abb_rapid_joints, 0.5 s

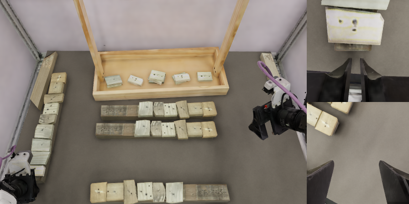R joints -18 73 65 -47 -31 -38, 312 -331 197, 60 35 -72, 50 -86 0, 80. L joints 58 56 22 -37 25 49, 126 423 30, 50 3 -87, 8 -100 1, 16. Camera -20 6 875, 51 1 -86, 1 -100 -1
T_ROB_R: MoveAbsJ [-17.7,73.1,64.6,-47.2,-30.9,-38.4], vmax, fine, tool0;
T_ROB_R: g_MoveTo 80.1;
T_ROB_L: MoveAbsJ [58.3,56.1,22.1,-36.6,25.0,49.2], vmax, fine, tool0;
T_ROB_L: g_MoveTo 16.1;

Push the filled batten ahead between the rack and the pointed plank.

T_ROB_R: g_MoveTo 80.3;
T_ROB_L: MoveAbsJ [57.4,56.3,22.6,-35.6,25.0,48.1], vmax, fine, tool0;
T_ROB_L: g_MoveTo 15.5;
